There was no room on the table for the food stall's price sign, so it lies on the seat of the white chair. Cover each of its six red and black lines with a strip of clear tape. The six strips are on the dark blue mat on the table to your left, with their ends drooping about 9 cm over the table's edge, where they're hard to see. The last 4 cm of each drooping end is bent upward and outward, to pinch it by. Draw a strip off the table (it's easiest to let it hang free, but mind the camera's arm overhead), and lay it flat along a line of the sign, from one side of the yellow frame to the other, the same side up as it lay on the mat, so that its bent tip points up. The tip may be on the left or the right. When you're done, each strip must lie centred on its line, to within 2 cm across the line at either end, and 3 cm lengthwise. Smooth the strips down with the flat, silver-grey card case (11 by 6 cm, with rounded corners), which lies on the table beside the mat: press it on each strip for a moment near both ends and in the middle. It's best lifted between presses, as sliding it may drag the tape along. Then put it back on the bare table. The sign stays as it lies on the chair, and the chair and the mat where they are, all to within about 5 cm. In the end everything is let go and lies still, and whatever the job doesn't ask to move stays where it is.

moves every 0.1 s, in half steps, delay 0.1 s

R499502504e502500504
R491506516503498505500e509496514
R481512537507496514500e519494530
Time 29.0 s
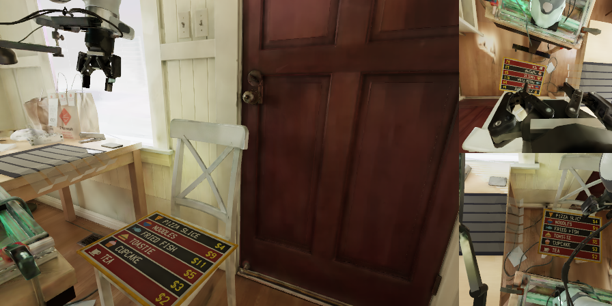C517 R400507427483598486407489535088e353399341

R470520564511494520500e530490550
R462530592515492529500e544488575
R457538614518490534500e558488598
R454548632523492538500e566492619
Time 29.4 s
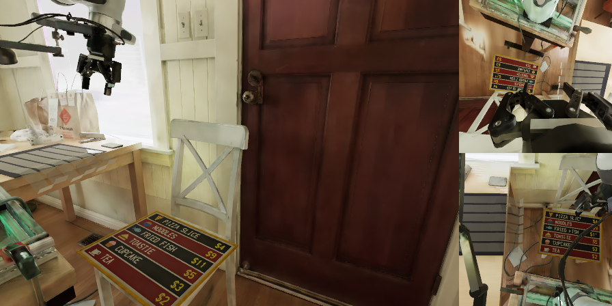C517 R393510437472596492408475532088e357398348

R454560648526492541500e573498635
R456570658527496542500e577508649
R458582665528498541500e579522662
R462596669529502536500e578536669
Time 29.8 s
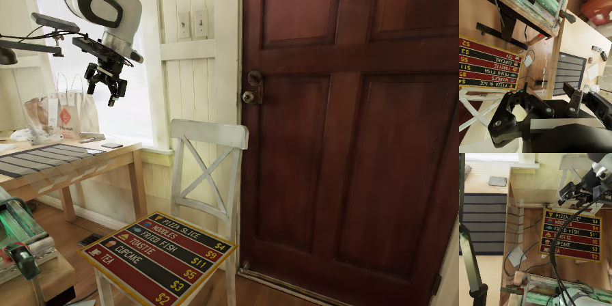C517 R384518457452587504416452525088e366398365

R465610668529506533500e576552672
R472624664529510531500e570566672
R478638653527514526500e563582669
R487652640525518519500e555594662
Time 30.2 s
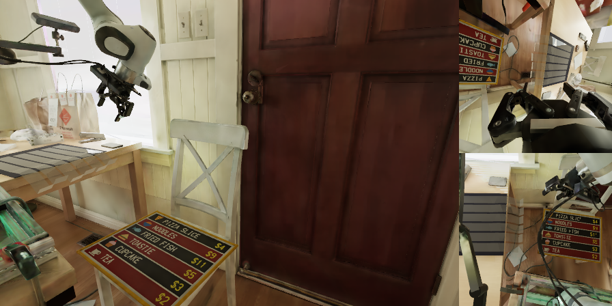C517 R377534480438576520427435521088e375405387

R494662622521520513500e549604651
R500668603518522507500e539610638
R502668586516522503500e530612624
R502664571513522501500e522612609
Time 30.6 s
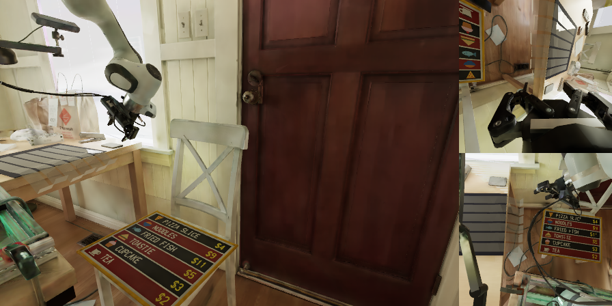C517 R375557494436569534435428523088e382419407

R504654554510520498500e516606594
R506640539507518495500e510598577
R508620528504514493500e506584561
R509594521502512491500e503566545
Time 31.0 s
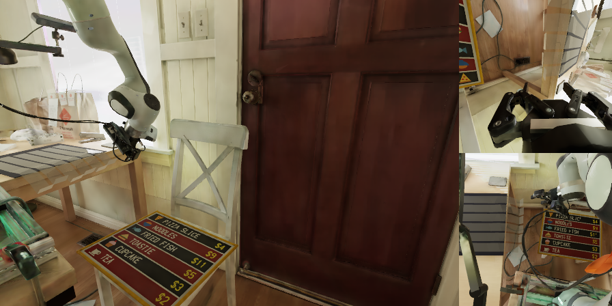C517 R374579499439567542438426527088e384432419

R508564518502508491500e501546530
R508534515502504494500e498526517
R508514515502502494500
R508504512
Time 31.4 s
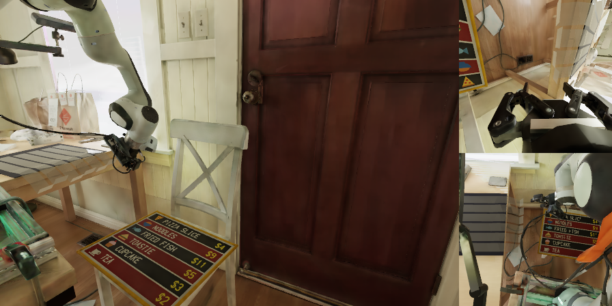C517 R375587500441568544438427529088e385438423

R508502509
R506504505
R505504504
R503504503
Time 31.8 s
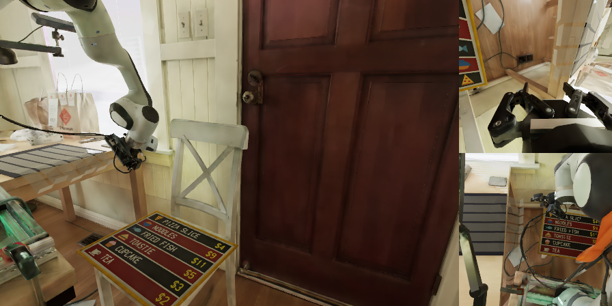C517 R375586501442568544437428528088e385439424

hold
hold
hold
hold
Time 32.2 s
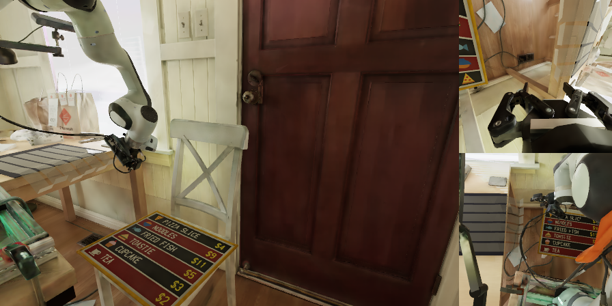C517 R375587501443569545436428528088e384439424

hold
hold
R474492512497500497460
R448482523494500495460
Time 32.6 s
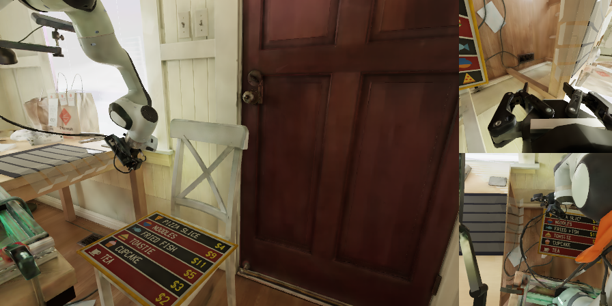C517 R375587501443569545436429528085e383439424

R442480524492500493460
R430476529489500491465
R434474527488502490475
R450476520491502492485
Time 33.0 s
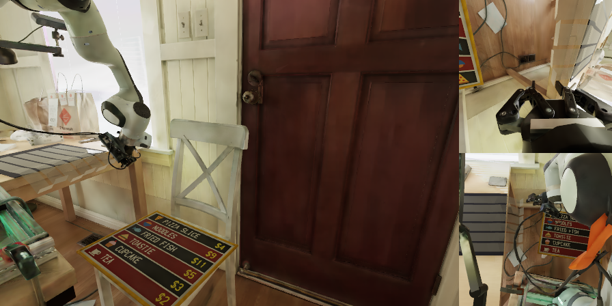C517 R366586506446573541432433530046e378438426

R463488518493502496495
R474500515
R481508513
R484514512
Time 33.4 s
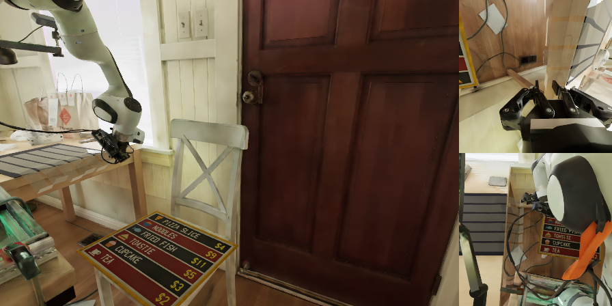C517 R360585509448575540430435530040e373438426

R485518511
R487518512
R487518512
R487516512
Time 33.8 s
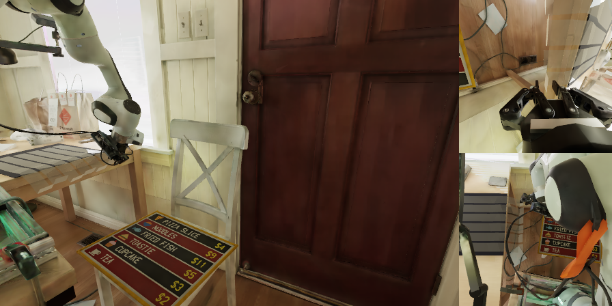C517 R359588510448576539430436531040e373440428

R487514512
R490512512
R491508511499504502460
R493504508499504502460
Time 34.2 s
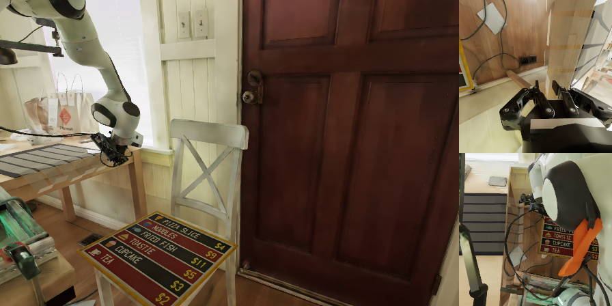C517 R358590511448576539430436531037e372442429

R495500506499504502463
R496498505499504502473
R497498503499504502482
R497498503499502502492
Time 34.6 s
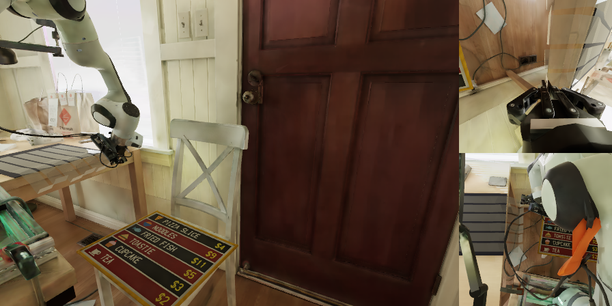C517 R357590511448576540430436531002e372442429

R497498503
hold
hold
hold
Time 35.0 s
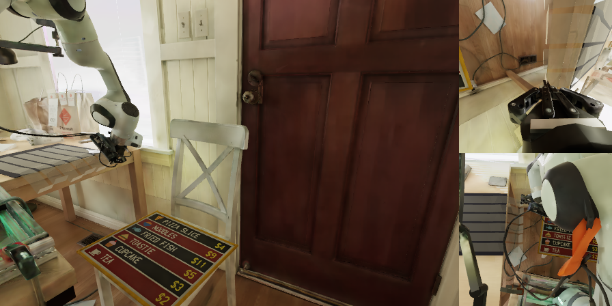C517 R357590512448576540431435532002e372442429

hold
hold
hold
hold
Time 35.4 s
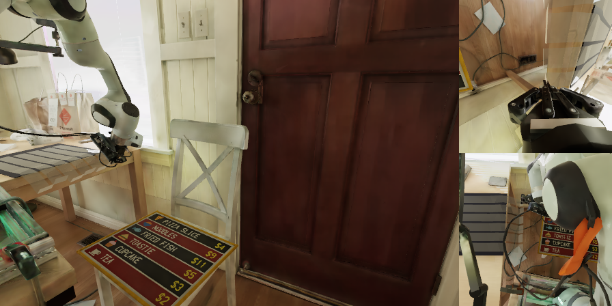C517 R357590512448575540431435533002e373442429

hold
hold
hold
hold
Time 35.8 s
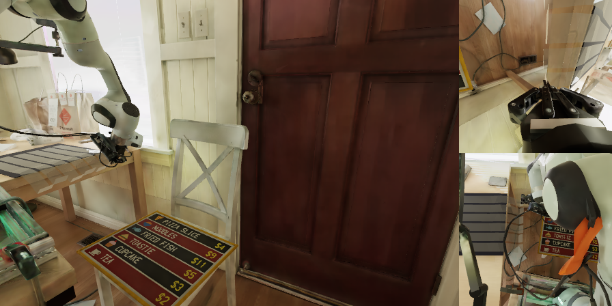C517 R357590511448576540431435532002e373442429

R515476492
R530452487500500497498
R549412477500502494498
R564376466501502493498
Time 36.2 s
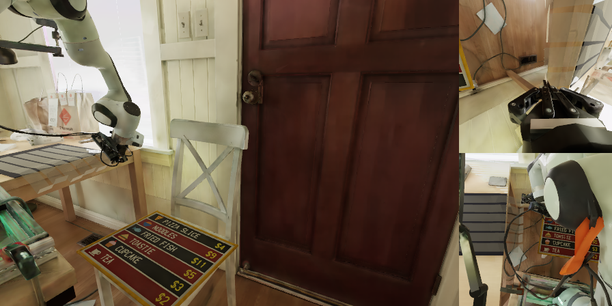C517 R360588512449576540430436532002e373439427

R565348456499502492498
R559334448499500492498
R533372449
R521372449498500496498
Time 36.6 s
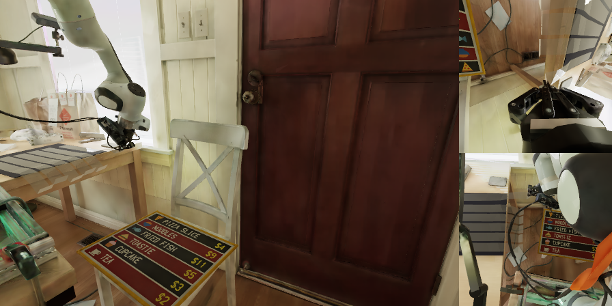C517 R371569511454579541427440532002e373427419

R518370446
R515354449495498496498
R512338452495498496498
R505328454495500496498
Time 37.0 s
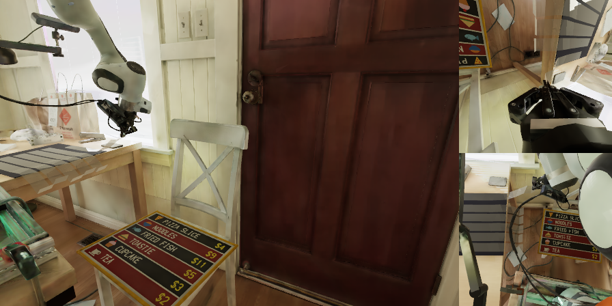C517 R377551508457581540424444533002e372416407

R500326455496500499498
R498330453496500499498
R499334452496498499498
R499338452493498499498
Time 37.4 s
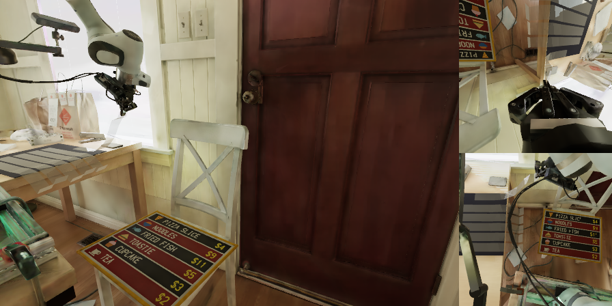C517 R380526507461584539422448534002e369406392

R499342452493500499498
R501344453493500499498
R501344456494500498498
R502356462
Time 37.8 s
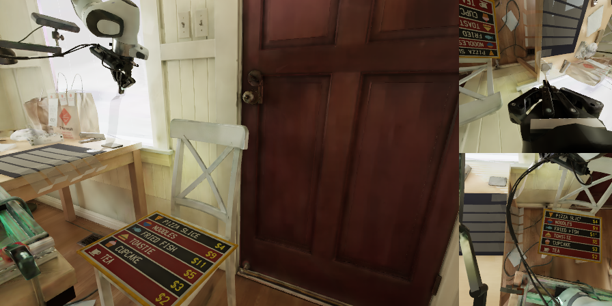C517 R382503504465586537420452536002e368400378

R502366467494498500498
R498412472495498503498
R497454476495498503498
R494486479495498503498
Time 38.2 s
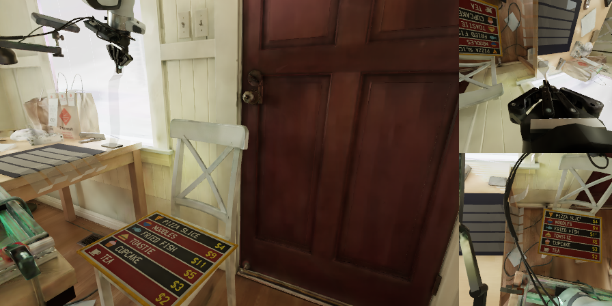C517 R383486503467587537419454536002e367398370

R493502481495498503498
R493502481496496505498
R492502482496496505498
R495500485496498505498
